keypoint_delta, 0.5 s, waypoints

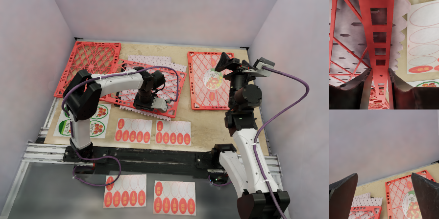R 273 501 475, 16 -27 95, 94 34 -6, 89. L -107 811 437, -2 100 -2, -26 -2 -96, 25. Camera 867, 2 89 46, 100 -2 0

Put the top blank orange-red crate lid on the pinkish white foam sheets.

R500500500496498500504501500 L500508499506501521496499488
